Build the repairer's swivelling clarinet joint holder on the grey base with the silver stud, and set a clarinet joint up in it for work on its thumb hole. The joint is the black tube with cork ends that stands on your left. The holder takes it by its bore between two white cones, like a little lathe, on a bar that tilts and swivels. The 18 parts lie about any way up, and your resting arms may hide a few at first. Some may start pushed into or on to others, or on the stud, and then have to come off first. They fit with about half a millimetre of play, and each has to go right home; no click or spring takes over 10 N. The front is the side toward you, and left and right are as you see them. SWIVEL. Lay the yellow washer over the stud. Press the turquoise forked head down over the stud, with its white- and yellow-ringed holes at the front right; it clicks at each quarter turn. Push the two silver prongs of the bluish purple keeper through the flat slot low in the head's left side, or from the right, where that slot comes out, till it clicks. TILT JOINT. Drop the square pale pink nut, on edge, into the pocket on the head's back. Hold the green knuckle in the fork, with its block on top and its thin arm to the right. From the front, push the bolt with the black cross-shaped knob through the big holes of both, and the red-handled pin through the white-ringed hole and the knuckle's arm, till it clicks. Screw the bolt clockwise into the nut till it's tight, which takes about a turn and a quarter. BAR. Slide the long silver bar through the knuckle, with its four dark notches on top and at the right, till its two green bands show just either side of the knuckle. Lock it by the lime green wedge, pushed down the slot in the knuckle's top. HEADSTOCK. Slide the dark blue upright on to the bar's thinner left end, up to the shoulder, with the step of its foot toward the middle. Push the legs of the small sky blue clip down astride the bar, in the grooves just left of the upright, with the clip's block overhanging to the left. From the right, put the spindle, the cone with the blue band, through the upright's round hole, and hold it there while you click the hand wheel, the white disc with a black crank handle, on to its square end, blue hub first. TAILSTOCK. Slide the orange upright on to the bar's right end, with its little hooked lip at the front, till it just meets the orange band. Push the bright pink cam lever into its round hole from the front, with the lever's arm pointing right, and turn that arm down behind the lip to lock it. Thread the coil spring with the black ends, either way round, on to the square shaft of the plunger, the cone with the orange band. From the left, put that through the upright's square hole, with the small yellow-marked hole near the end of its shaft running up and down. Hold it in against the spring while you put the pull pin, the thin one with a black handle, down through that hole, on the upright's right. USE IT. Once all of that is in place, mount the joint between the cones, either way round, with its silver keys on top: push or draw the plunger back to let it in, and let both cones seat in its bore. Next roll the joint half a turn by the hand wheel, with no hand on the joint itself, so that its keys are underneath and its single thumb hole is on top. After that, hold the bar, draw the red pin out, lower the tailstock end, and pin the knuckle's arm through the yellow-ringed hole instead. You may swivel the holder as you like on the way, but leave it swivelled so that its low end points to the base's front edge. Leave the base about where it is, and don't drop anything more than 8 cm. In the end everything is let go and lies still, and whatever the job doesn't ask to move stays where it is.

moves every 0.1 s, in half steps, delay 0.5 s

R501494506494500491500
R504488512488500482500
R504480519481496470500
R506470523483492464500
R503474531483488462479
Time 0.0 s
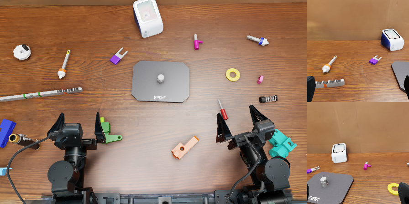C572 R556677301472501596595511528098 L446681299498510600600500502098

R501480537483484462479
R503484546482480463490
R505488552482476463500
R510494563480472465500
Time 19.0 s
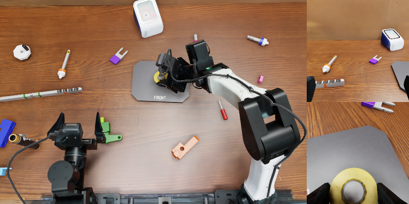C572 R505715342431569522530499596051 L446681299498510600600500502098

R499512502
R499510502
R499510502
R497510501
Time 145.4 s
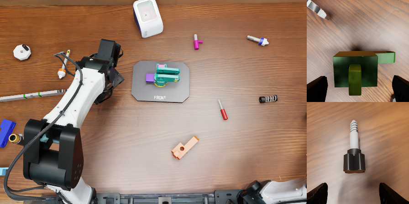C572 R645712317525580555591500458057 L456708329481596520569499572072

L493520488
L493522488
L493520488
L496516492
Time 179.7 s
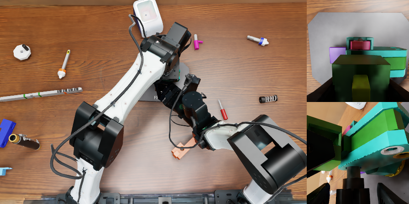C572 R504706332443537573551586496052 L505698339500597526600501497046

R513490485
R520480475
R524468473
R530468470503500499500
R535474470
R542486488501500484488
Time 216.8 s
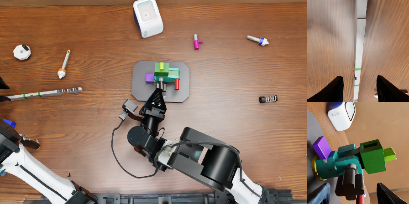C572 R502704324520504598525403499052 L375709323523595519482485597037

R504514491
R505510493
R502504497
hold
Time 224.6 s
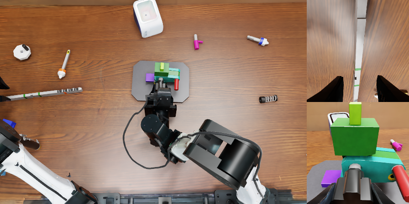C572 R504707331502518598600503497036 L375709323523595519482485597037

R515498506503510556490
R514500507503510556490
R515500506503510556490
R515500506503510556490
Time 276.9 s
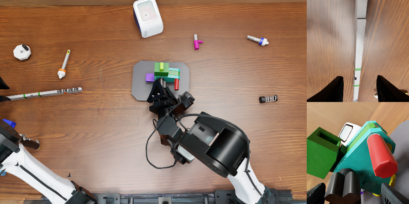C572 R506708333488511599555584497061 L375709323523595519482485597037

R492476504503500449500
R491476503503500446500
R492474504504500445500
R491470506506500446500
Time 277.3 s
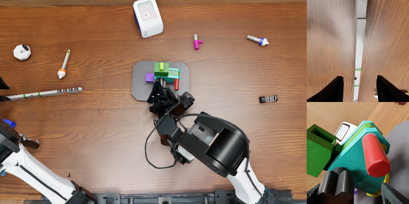C572 R506710333490513599561579496062 L375709323523595519482485597037

R493466507506500448500
R490462508508500450500
R487456508508500450500
R485454507508500450500
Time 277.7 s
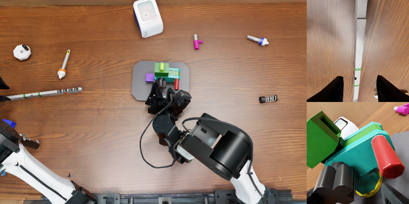C572 R506711332493518598580560495062 L375709323523595519482485597037

R485452507508498452500
R484450509508498452500
R484452509507498451500
R484452509507498451500
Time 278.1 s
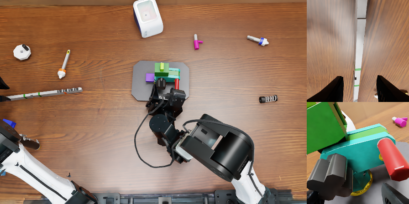C572 R507713332498521598594534495062 L375709323523595519482485597037

R484450509508500452500
R484452509508500452500
R485454507507500451500
R487460505505500450500
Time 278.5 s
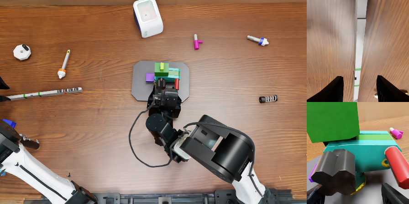C572 R508713332502522598600506496062 L375709323523595519482485597037

R487462505505500450500
R485462507505498450500
R487468505503500446500
R487472505503500446500
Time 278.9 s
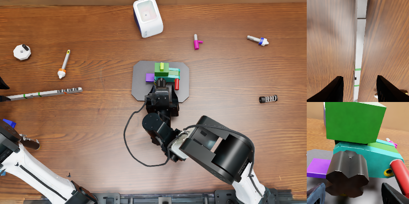C572 R507712332507520598598480497062 L375709323523595519482485597037

R487476505503500446500
R489482505501500445500
R489486505501500442500
R488482504500500444500
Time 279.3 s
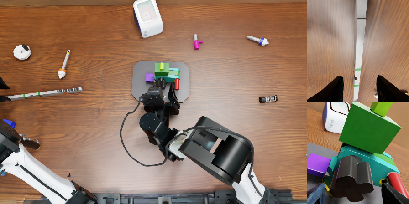C572 R507711333511518598589455498062 L375709323523595519482485597037

R486484503500500444500
R486482503500500444500
R486484503500500444500
R488486504501500442500
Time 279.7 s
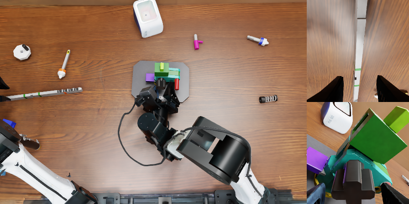C572 R508709333515514598574433498062 L375709323523595519482485597037

R488486504499500441500
R488490504496500439500
R486488503496498456500
R484486501499498473500
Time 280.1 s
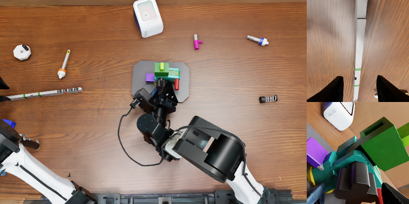C572 R508709333518510598554416499062 L375709323523595519482485597037

R483486503501498488500
R483488503
R485488504
R485488504
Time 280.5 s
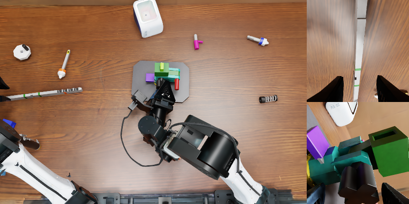C572 R508709333520506598529404500062 L375709323523595519482485597037

R487492501
R493496500
R497498501
hold
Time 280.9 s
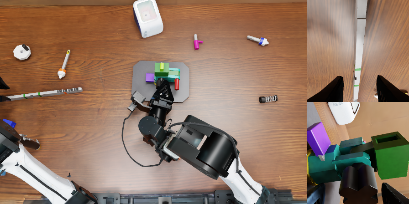C572 R508708333520505598521402501062 L375709323523595519482485597037

hold
R500500500502500501460
R500500500502500501460
R500500500500500500479
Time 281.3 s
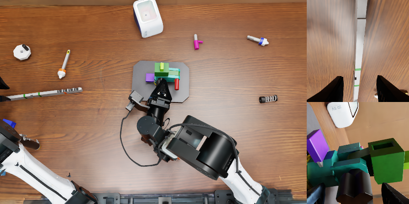C572 R506707333519504598521402500062 L375709323523595519482485597037

R497502501500498500489
R497502501500498500489
R497502501500498500489
hold
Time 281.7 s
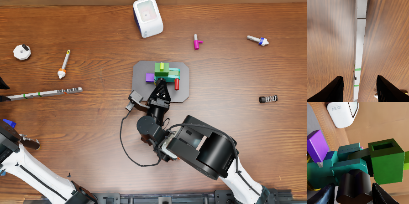C572 R506707333520504598521402500036 L375709323523595519482485597037

hold
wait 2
R502500501500502507490
R505500503501502516490
R505500503501502523490
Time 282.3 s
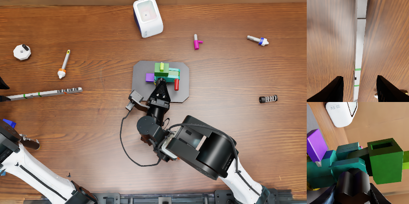C572 R506707333520504598521402499031 L375709323523595519482485597037

R505500503501502527490
R503498502500502532490
R503498502502500533490
R502498501503500534490
R503500499502498533490
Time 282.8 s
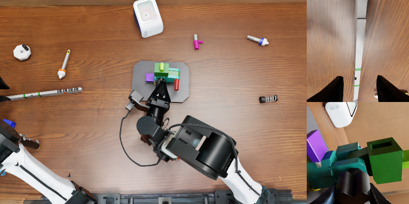C572 R506707333521504598524403499031 L375709323523595519482485597037

R502498501500498532490
R502498501500498532490
R502498501500496532490
R502498501502496533490
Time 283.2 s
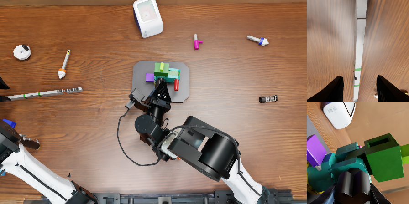C572 R506707333521506598536407498031 L375709323523595519482485597037

R504498501499496533490
R504498501499496533490
R504498501499496533490
R504498501501496534490
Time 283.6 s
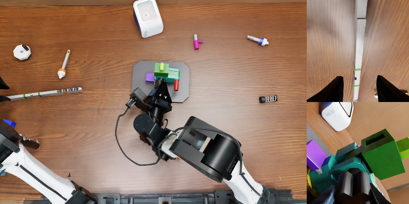C572 R506707333521508598548412497031 L375709323523595519482485597037

R504498501499496533490
R504498501499494533490
R504498501499494533490
R504498501500494532490
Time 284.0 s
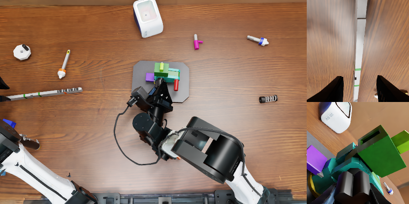C572 R506707333520510598560420496031 L375709323523595519482485597037

R506498499500496532490
R506498499500496532490
R506498499499496533490
R506496499499496533490
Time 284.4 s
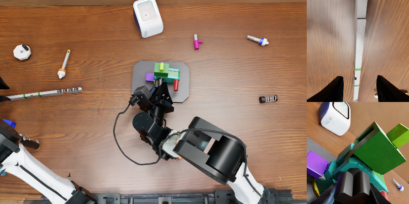C572 R505707333518511598570429495031 L375709323523595519482485597037

R506496499499496533490
R506496499497496532490
R506496499499496530490
R506496499500496532490
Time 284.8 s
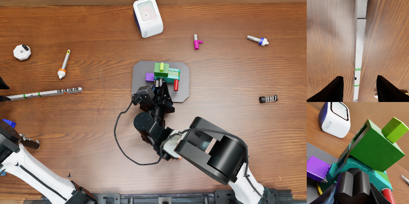C572 R505707333516512598580440494031 L375709323523595519482485597037

R506498499500496532490
R506498499499496533490
R506496499497496532490
R507496500499496533490
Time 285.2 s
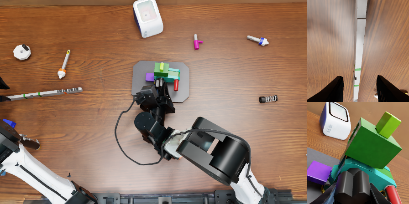C572 R505708333514514598587452494031 L375709323523595519482485597037

R507496500500496532490
R507498500499496530490
R507498500499496530490
R508496498499496533490
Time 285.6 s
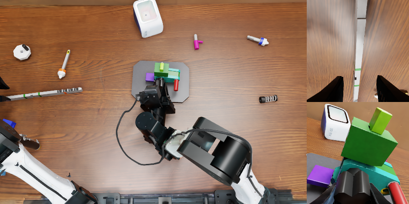C572 R505708333512515598593464494031 L375709323523595519482485597037

R508496498499496533490
R507498500499496533490
R506498499499496533490
R506498499498496535490
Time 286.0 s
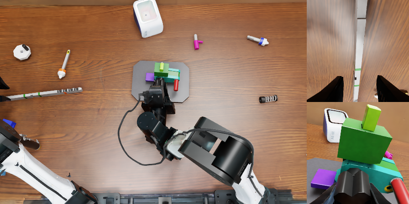C572 R505708333510516598597477494031 L375709323523595519482485597037

R506498499498496538490
R506498499499496540490
R500500500500500500490
R500500500500500500490
